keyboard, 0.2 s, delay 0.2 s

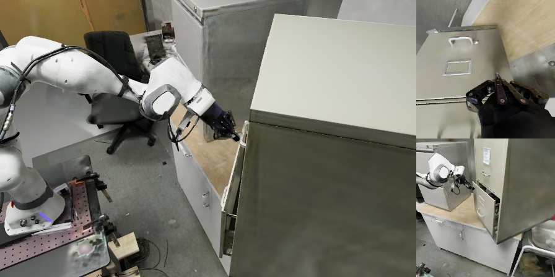R 89 634 625, 67 72 -18, 32 -7 95, 0. Camera 1022, -1 71 70, 100 1 0

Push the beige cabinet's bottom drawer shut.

> d9 s2
